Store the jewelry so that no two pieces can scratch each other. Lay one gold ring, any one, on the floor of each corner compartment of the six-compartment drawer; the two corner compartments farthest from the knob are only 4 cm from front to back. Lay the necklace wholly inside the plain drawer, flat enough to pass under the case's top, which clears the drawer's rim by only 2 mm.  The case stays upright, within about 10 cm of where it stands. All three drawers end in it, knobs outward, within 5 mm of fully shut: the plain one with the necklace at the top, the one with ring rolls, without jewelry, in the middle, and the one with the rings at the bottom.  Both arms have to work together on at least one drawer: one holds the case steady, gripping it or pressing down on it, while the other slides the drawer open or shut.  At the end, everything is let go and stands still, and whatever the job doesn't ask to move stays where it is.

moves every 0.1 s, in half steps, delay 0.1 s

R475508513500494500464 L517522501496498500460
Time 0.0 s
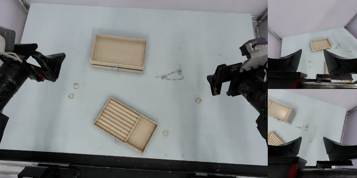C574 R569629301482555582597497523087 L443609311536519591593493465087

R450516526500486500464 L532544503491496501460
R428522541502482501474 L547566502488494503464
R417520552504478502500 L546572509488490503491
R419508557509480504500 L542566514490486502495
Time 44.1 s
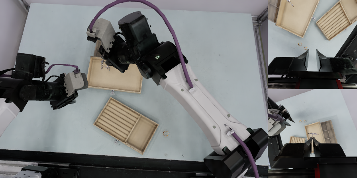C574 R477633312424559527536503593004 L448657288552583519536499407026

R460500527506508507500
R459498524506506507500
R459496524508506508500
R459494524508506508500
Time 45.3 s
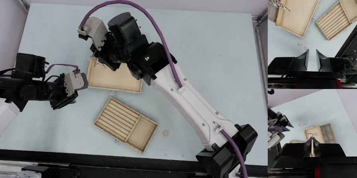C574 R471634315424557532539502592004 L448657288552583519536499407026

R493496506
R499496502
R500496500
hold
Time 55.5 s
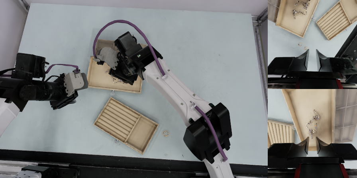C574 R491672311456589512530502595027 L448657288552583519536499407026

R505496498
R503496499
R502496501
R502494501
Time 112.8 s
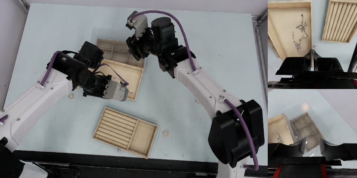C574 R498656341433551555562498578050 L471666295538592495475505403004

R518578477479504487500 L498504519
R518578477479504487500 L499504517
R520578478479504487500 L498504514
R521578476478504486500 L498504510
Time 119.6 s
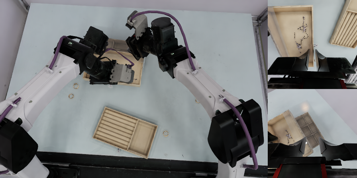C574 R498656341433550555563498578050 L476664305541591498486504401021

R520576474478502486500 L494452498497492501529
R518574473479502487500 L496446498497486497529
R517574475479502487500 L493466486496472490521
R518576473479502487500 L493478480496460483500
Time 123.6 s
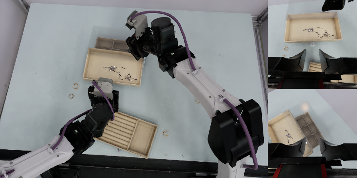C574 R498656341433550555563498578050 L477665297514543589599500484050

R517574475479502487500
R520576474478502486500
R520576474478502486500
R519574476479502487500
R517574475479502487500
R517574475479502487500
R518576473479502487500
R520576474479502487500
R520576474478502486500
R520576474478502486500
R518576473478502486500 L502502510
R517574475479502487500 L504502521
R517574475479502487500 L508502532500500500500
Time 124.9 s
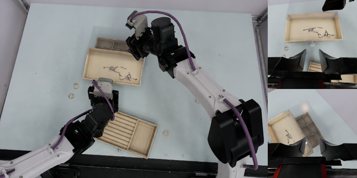C574 R498656341433550555563498578050 L477667297514544589599501484050

R519574476479502487500 L512490544503498499500
R519574476479502487500 L516476555506498496500
R520576474478502486500 L520466561509498493500
R518574473479502487500 L519462562509500493500
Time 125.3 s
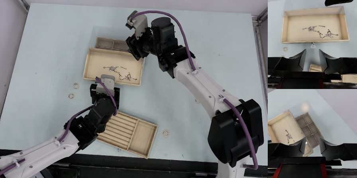C574 R498656341433550555563498578050 L477670301511547588599503486050

R517574475479502487500 L518462566507500494500
R518574473479502487500 L519460569507502494500
R520576474478502486500 L520460571507502494500
R518576473478502486500 L517464577509502495500
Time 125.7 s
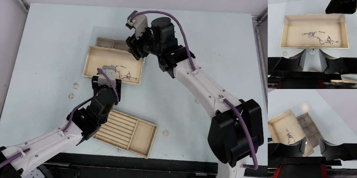C574 R498656342433550556563498578050 L478669308511547588599502486050

R518574473478502486500 L516466585509502495500
R518574473478502486500 L515468578509502495500
R520576474478502486500 L515466567509502495500
R520576474478502486500 L515466556509502495500
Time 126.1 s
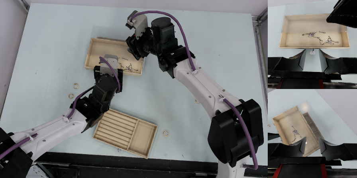C574 R498656342433550556563497578050 L479668318511547588599502487050

R518576473478502486500 L515466552509502495500
R518574473478502486500 L512468544508502497500
R518574473478502486500 L508472538508502497500
R520576474478502486500 L505472524508502497500
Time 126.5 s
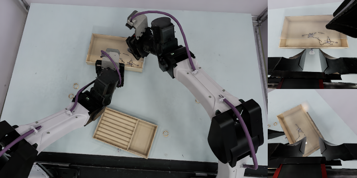C574 R498656342433550556563497578050 L481668322511546588599502486050

R520574474478502486500 L504474517508502497500
R520574474478502486500 L500472489508502497500
R518576473478502486500 L498472464508502497500
R518574473478502486500 L497472462508502497500
R518574473478502486500 L500460459507508494476
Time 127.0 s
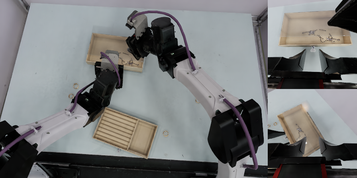C574 R498656342433550556563497578050 L479671317511549587599504485050

R520576474478502486500 L510452467506514492476
R520576474478502486500 L506458466503516493482
R520576474478502486500 L508466471500516496500
R518574473478502486500 L512474472499520497500
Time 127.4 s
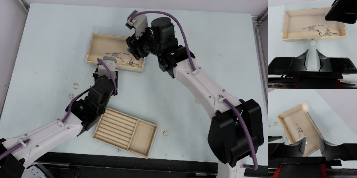C574 R498656342433550556563497578050 L478667312516548586598501481027

R518574473478502486500 L514480473498522499500
R518574473478502486500 L512482472497522501500
R520574474478502486500 L511478474497522501500
R520576474478502486500 L511476479498520499500
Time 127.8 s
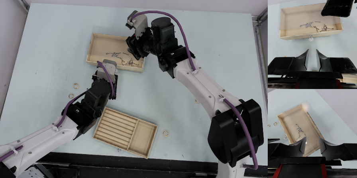C574 R498656342433550556563497578050 L479667309522551583596501474027

R520576474478502486500 L509476478498520499500
R518574473478502486500 L509480478498520499500
R518574473478502486500 L507480483500516500500
R518574473478502486500 L507480490503512499500
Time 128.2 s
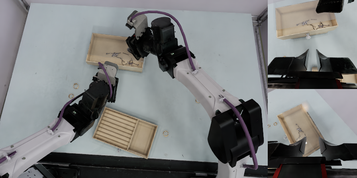C574 R498656342433550556563497578050 L480666305528553580594500466027

R520574474478502486500 L506480496503508499500
R520576474478502486500 L505480498505506498500
R520574474478502486500 L504478500505504498500
R518574473478502486500 L504476502505504498500
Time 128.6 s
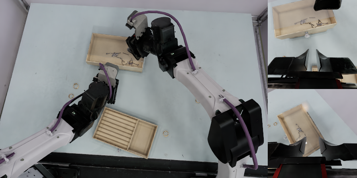C574 R498656342433550556563497578050 L480667304529554579594501465027

R518574473478502486500 L506478502506504496500
R518576473478502486500 L504484502
R520576474478502486500 L504492502
R520574474478502486500
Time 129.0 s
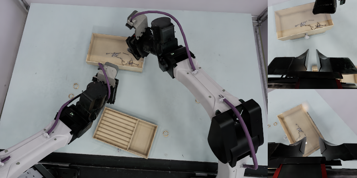C574 R498656342433550556563497578050 L481664304531552579593500463027

R520574474478502486500
R518576473478502486500 L502498479495514502500
R518574473478502486500 L505498457490530504500
R518574473478502486500 L506498435483542508500
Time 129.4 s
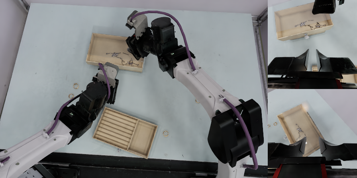C574 R498656342433550556563497578050 L481664303535553578591501459027

R520574474478502486500 L505500426480550511500
R520576474478502486500 L501510420478552517500
R520574474478502486500 L499520415474554520500
R518574473478502486500 L499522410474556521500
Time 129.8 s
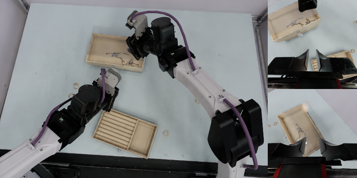C574 R498656342433550556563497578050 L483661293549559564579501439027

R518574473478502486500 L501518411475556522500
R518574473478502486500 L503512412477556523500
R520574474478502486500 L505502415480556522500
R520574474478502486500 L509492417483558519500
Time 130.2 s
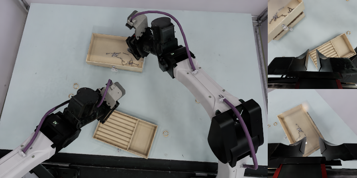C574 R498656342433550556563497578050 L482664281556570545562501421027

R520574474478502486500 L510490415485558520500
R518576473478502486500 L510492411485560520500
R518574473478502486500 L510492411486560522500
R518574473478502486500 L507492412488558523500
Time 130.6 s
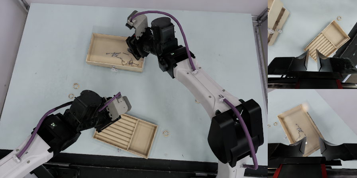C574 R498656342433550556563497578050 L483663270558577525538502408027

R520576474478502486500 L505492411488558523500
R520574474478502486500 L502498414490558524500
R520574474478502486500 L499502415489556526500
R518576473478502486500 L496518422491556527500
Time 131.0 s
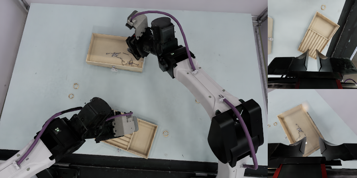C574 R498656342433550556563497578050 L485662259555583509511503401027

R518576473478502486500 L495532430493554527500
R518574473478502486500 L493534449492540523500
R520574474478502486500 L494534458494534519500
R520574474478502486500 L495530465495530517500
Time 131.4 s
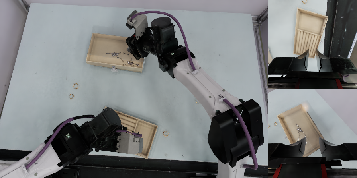C574 R498656342433550556563497578050 L485665252548588498491503400027

R520576474478502486500 L495530465495528517500
R518576473478502486500 L491532466495526517500
R518574473478502486500 L488526473493518517500
R518574473478502486500 L486524477496516516500
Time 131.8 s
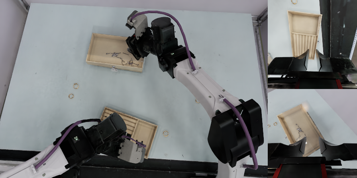C574 R498656342433550556563497578050 L486668248544589493476504403027

R520574474478502486500 L486528477495514517500
R520574474478502486500 L485530474495514517500
R520574474478502486500 L485530474495514517500
R518576473478502486500 L482528477495512517500
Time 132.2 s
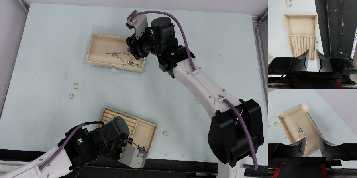C574 R498656342433550556563497578050 L487669246542590490470504405027

R518576473478502486500 L480526481495508517500
R518574473478502486500 L478524484494506515500
R520574474478502486500 L479522487494502515500
R520574474478502486500 L479520487494502515500
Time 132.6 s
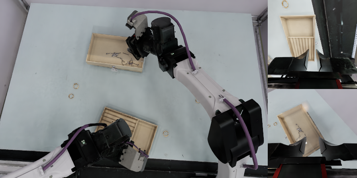C574 R498656342433550556563497578050 L487670245540591489466504406027

R520574474478502486500 L479520487494500515500
R518576473478502486500 L479520487494500515500
R518574473478502486500 L481516490495500513500
R520576474478502486500 L486510492496500509500
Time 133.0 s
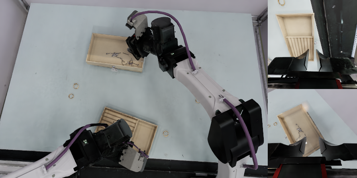C574 R498656342433550556563497578050 L486672244537592488466501406027

R520574474478502486500 L492504494
R520574474478502486500 L494502498
R518574473478502486500
R518574473478502486500
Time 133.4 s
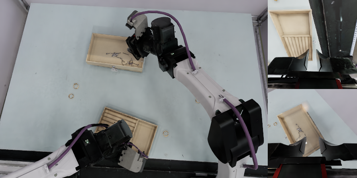C574 R498656342433550556563497578050 L484673244534593487466499406027

R518576473478502486500
R520574474478502486500
R520574474478502486500 L501512503501498498500
R520574474478502486500 L500524504502498496500
R518574473478502486500 L502524505
R518574473478502486500 L509522508503498493500
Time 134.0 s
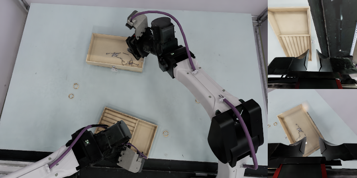C574 R498656342433550556563497578050 L482676242532594486466497406027

R518576473478502486500 L517516511504498491500
R520576474478502486500 L517516511504498491500
R520574474478502486500 L515512511503498493500
R520576474478502486500 L515512511503498493500
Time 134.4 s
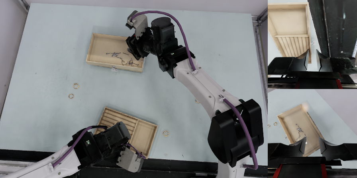C574 R498656342433550556563497578050 L482678243533593486466498406027

R518576473478502486500 L515512511503498493500
R518576473478502486500 L513516510502498494500
R518574473478502486500 L513514510502498494500
R520576474478502486500 L513508510502498494500
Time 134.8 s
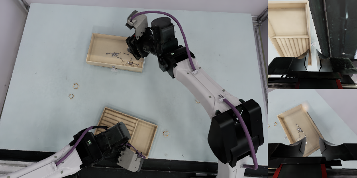C574 R498656342433550556563497578050 L483681243534593487466499406026

R518576473478502486500 L513508510501498494500
R520574474478502486500 L511508509501498494500
R518574473478502486500 L511508509502498494500
R520576474478502486500 L511508509502498494500
R518576473478502486500 L511508509501498494500
R520574474478502486500 L511508509501498494500
R518576473478502486500 L511508509502498494500
R520576474478502486500 L511508509502498494474
R518576473478502486500 L511508509501498494474
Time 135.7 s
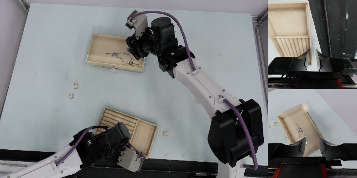C574 R498656342433550556563497578050 L483681243535593488466500406017

R520574474478502486500 L508508506500498496484
R518574473478502486500 L506506502
R520576474478502486500 L506506502
R518576473478502486500 L506506502
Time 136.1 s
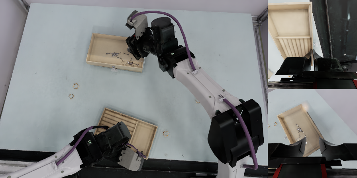C574 R498656342433550556563497578050 L484681244535593488466501406004

R520574474478502486500 L506506502
R518576473478502486500 L506506502
R520574474478502486500 L506506502
R518574473478502486500 L506506502
R518574473478502486500 L506506502
R518576473478502486500 L506506502
R520574474478502486500 L506506502
R520574474478502486500 L506506502
R520576474478502486500 L506506502
R518574473478502486500 L506506502
R518574473478502486500 L505492504502500496497
R518574473478502486500 L502476505503500497497
R520574474478502486500 L501462509508500497497
R520576474478502486500 L498450514510498496497
R520576474478502486500 L495450542513498495497
R518576473478502486500 L497454568517496490497
R518574473478502486500 L499462595518494488497
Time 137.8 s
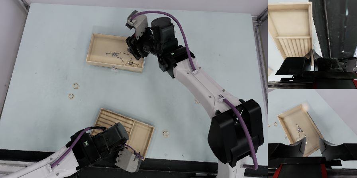C574 R498656342433550556563497578050 L480678245532594489467500406004

R518574473478502486500 L498470608519494486497
R520576474478502486500 L499474610519498486497
R520576474478502486500 L499480610518500488497
R520574474478502486500 L501482611518502488497
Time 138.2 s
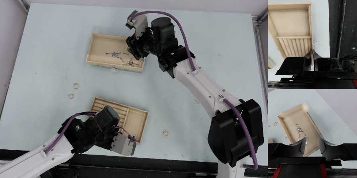C574 R498656342433550556563497578050 L475678258533594495473504404004

R518574473478502486500 L502480612521502487497
R518574473478502486500 L507478612521502485497
R518576473478502486500 L509478606521502485497
R520576474478502486500 L512478594520502484497
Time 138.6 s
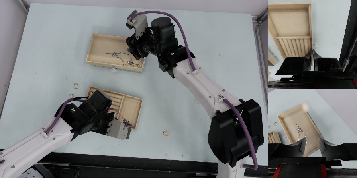C574 R498656342433550556563497578050 L471679270533594499476508403004

R520576474478502486500 L514478584519502486497
R520576474478502486500 L514476575517502485497
R518574473478502486500 L516476570516502487497
R518574473478502486500 L516476565516502487497
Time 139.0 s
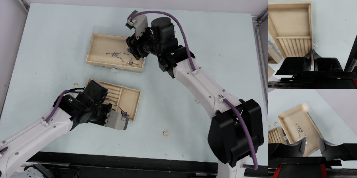C574 R498656342433550556563497578050 L470680277534594501476510403004

R518574473478502486500 L517476562516502487497
R520576474478502486500 L519478558515502489497
R520576474478502486500 L521478559515502489497
R520576474478502486500 L521480559515500489497
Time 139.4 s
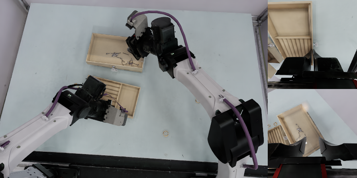C574 R498656342433550556563497578050 L469680280535594502476511404004

R518576473478502486500 L521480559515500489497
R518574473478502486500 L519480552515500489497
R518576473478502486500 L517478546515500491497
R520574474478502486500 L517478542515500491497
